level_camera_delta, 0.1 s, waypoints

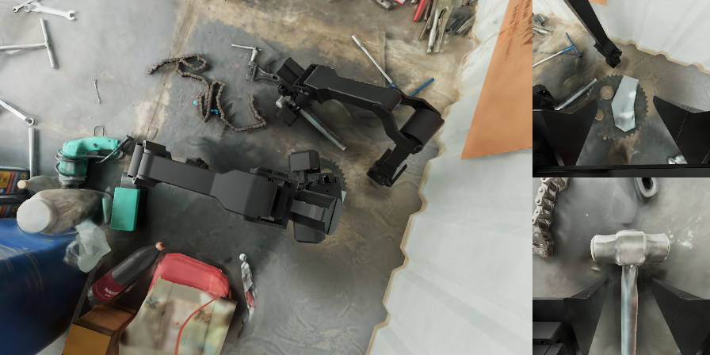R 86 834 284, -11 99 12, 69 -1 73, 58. L 108 569 -16, 57 82 3, 7 0 -100, 79. Camera 861, -3 100 4, 100 3 0

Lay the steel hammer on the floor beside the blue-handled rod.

R500503500500500499455 L500501500500500499501
